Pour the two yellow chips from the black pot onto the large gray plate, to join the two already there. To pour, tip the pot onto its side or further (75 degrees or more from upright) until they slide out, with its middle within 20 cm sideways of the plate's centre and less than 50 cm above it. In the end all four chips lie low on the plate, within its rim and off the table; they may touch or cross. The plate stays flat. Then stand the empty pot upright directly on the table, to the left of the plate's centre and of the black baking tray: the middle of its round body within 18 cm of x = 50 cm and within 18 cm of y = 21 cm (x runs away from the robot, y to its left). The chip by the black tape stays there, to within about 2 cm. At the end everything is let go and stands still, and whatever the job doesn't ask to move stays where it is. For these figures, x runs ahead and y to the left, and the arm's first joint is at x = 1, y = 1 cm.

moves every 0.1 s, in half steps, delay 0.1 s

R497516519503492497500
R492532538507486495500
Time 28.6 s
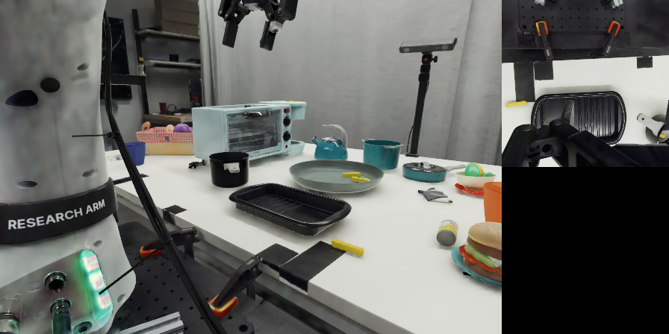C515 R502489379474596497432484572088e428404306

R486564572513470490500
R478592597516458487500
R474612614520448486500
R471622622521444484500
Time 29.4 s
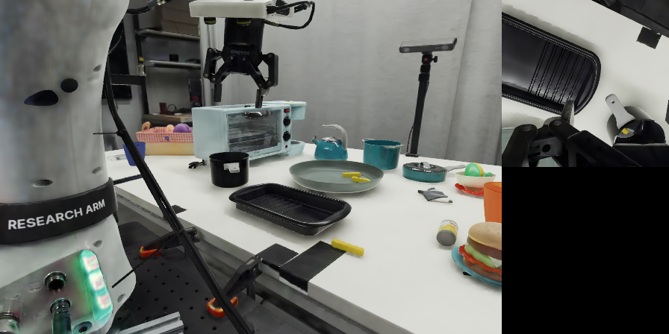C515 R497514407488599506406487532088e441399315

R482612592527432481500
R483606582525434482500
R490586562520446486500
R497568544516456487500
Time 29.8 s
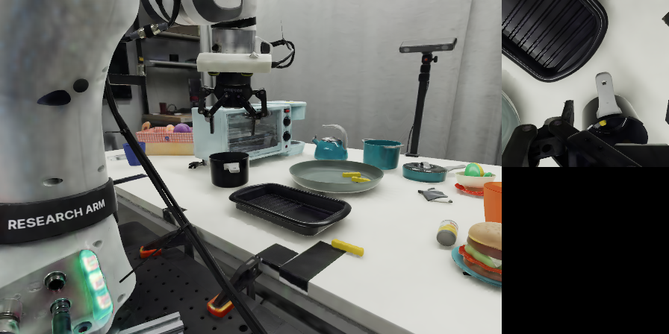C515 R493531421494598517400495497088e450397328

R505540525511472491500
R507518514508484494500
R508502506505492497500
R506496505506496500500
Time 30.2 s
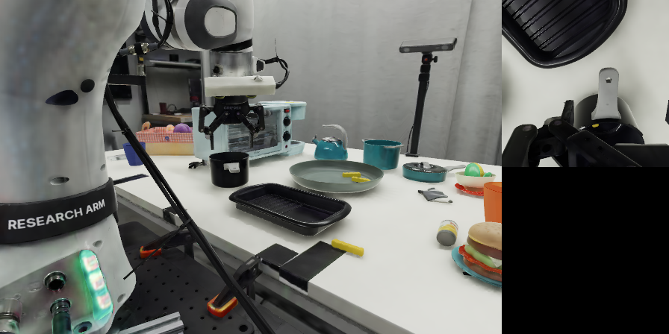C515 R492538425496598520401499483088e455397336

R505494504
R503494505
R502494504
R500496503
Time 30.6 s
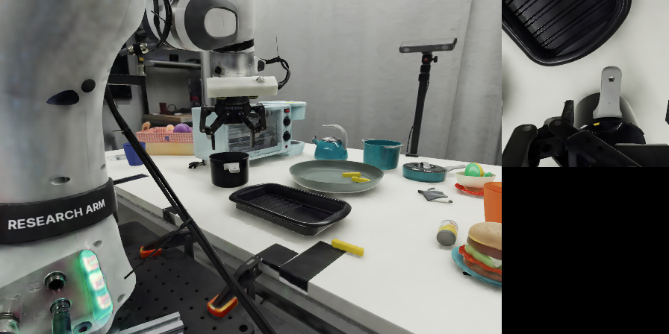C515 R493538425495598521402499482088e455397337

hold
hold
hold
hold
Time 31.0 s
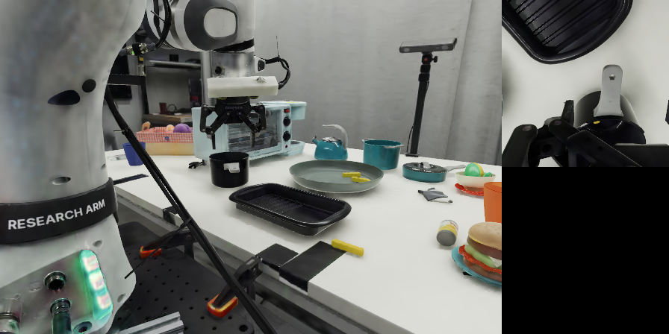C515 R493537426495597522402500481088e455397337

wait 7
R497520503
R498540509
R498564514498500499487
R503584518497500497487
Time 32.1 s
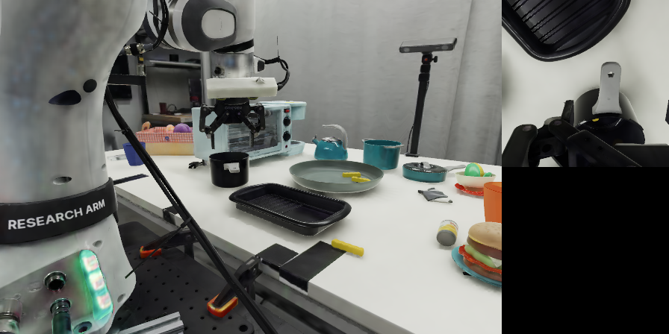C515 R492538426495597524402499482087e455397338

R506584518495500496477
R510576519495500496486
R513556522495500496474
R513540522497500497484
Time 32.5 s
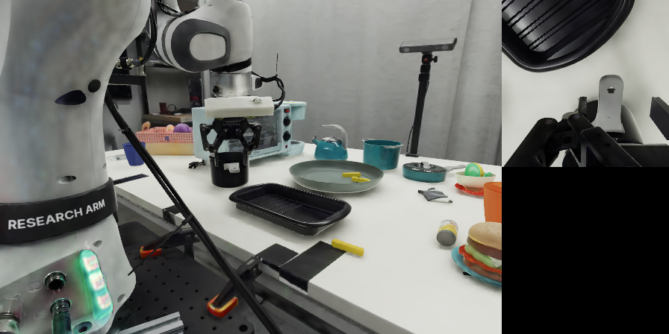C515 R491548427495597524402499482063e457399348

R510526519497498497477
R507518516498498499484
R504514514498498499460
R502512513498500499462
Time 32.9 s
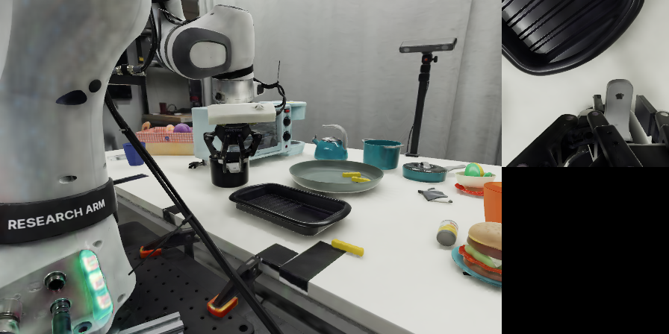C515 R492550428495597523402499482037e458400352

R502512513498500499464
R502512513498500499474
R502494510498500499476
R502474507498500499476
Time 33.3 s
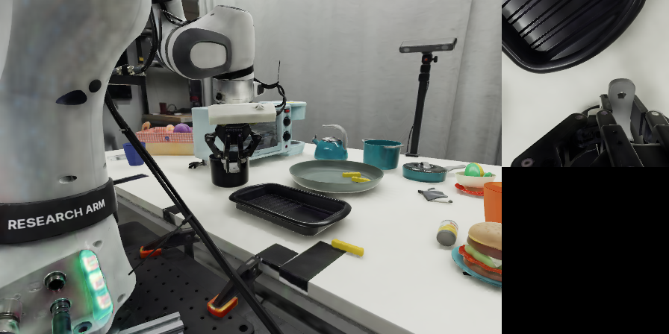C515 R493550429495597523402500482024e458400353

R508440499497514500476
R514410493497530500490
R517406483497538503490
R516414475499540504490
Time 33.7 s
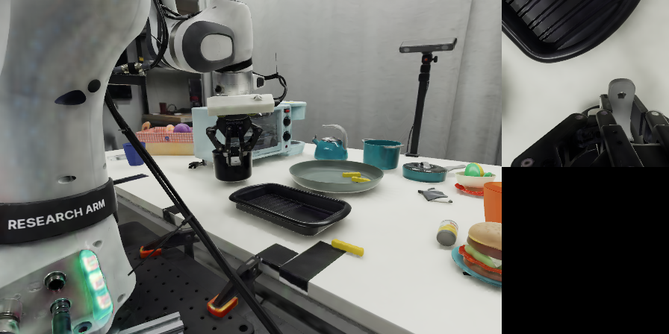C515 R494545431499598522401501488024e458399349

R509442468499530504490
R497468469497518503490
R492486472496510502490
R489494475495506503490
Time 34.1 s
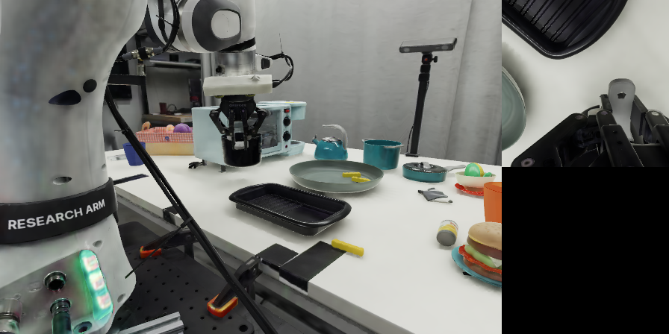C515 R497537431501597523400500502024e456398340

R492494478496504502490
R494494479
R497492482
R498492487
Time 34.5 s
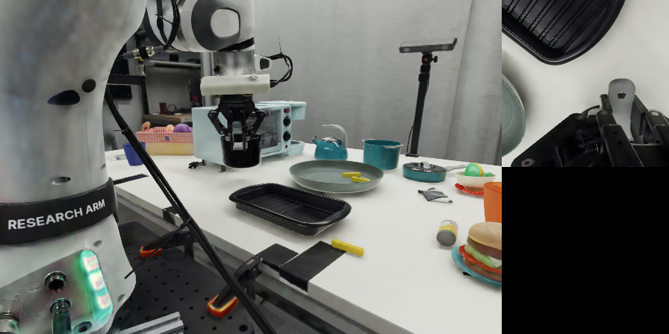C515 R496537429500598522400500503024e456398339

R498494493
R498496499
hold
hold
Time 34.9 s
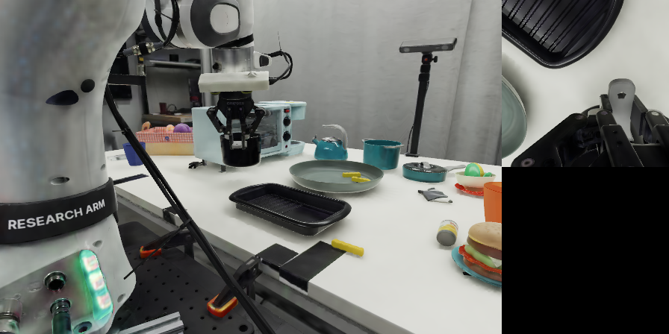C515 R496535428500598522400499504024e455397336

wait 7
R508492499497512500490
R515480497496524502490
R528462498492544504490
R538444498489560507490
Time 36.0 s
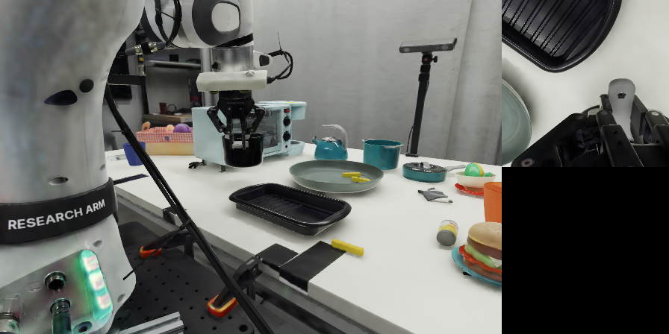C515 R497535427501598520401499511024e454397336

R546434505489570509490
R550432509488576511490
R551436517487576515490
R550444524486578520490
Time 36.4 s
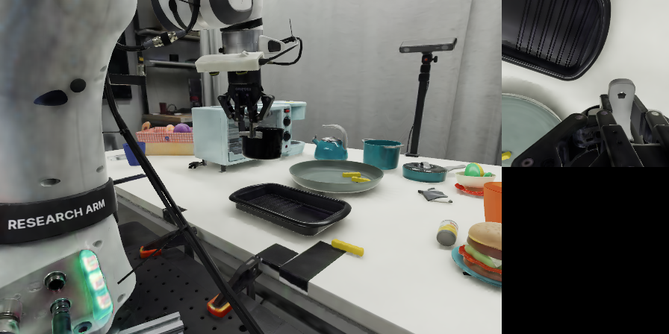C515 R503527427502599513411496545024e453397334

R551452535485576524490
R553460545487576528490
R552472560489576535490
R550478568491574539490
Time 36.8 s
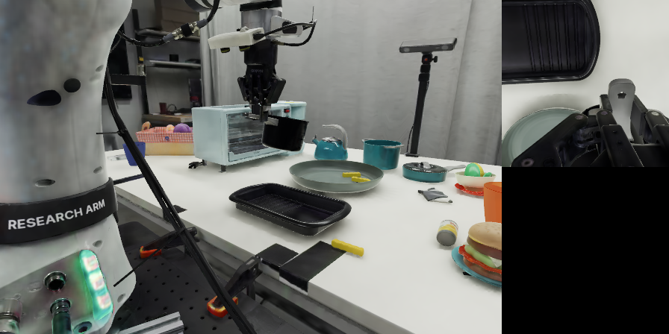C515 R510519429496600507436492576024e454397337

R550484577492572543490
R554486582495572546490
R554490588501570548490
R554490591506568549490
